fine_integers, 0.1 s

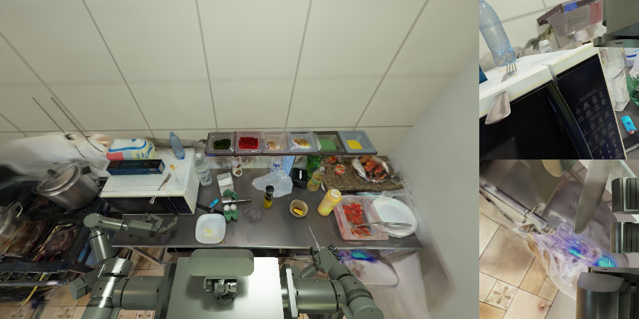R 245 -518 5, 31 -5 -95, 1 100 -5, 31, tips -59 -70 134, -65 -107 130, -42 -126 130, -6 -90 64. L 367 437 273, 93 2 -36, 2 -100 -1, 129, tips -62 47 147, -95 192 126, -73 218 120, -11 105 32. Camera -55 -61 1267, 64 3 -77, 2 -100 -3
24473,-51846,473,7,28293,-769,3134,-5938,-6965,13403,-6505,-10680,13003,-4197,-12606,13038,-555,-8987,6356,36697,43659,27329,-25747,-173,-17634,12878,-6160,4699,14660,-9465,19178,12608,-7311,21803,11974,-1109,10478,3225

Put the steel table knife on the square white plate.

24487,-51847,-201,38,28239,-718,3466,-5940,-6996,13378,-6505,-10680,13002,-4196,-12603,13036,-552,-8995,6383,36703,43673,27308,-25750,-173,-17640,12900,-6161,4696,14661,-9465,19178,12608,-7368,21891,11927,-1109,10478,3224
